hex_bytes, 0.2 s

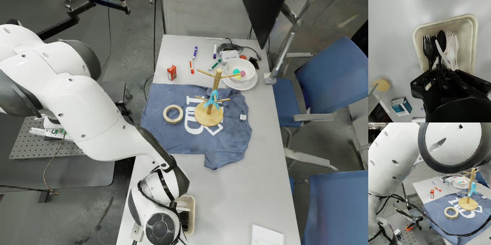R -58 817 -38, -1 100 1, 26 -1 96, 14. Camera 856, 0 89 45, 100 0 0

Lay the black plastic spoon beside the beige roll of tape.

80180080C800800800FFF
